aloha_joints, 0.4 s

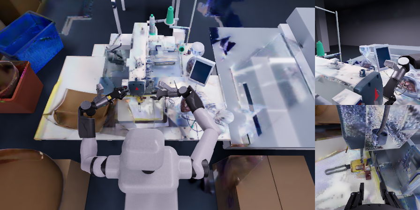R joints 59 30 -66 -59 40 9 53, 556 2 67, 17 86 -49, 98 -19 1, 31. L joints -10 30 -9 -104 -27 28 -58, 496 173 231, 58 -81 -9, -81 -58 0, 19. Camera -109 -28 1208, 45 -1 -89, 1 -100 1
[-0.172, 0.529, -0.153, -1.809, -0.472, 0.497, -1.017, 0.27, 1.023, 0.523, -1.144, -1.026, 0.702, 0.149, 0.932, 0.44]

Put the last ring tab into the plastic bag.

[-0.172, 0.529, -0.153, -1.809, -0.472, 0.497, -1.017, 0.28, 1.024, 0.477, -1.147, -1.009, 0.702, 0.151, 0.919, 0.45]
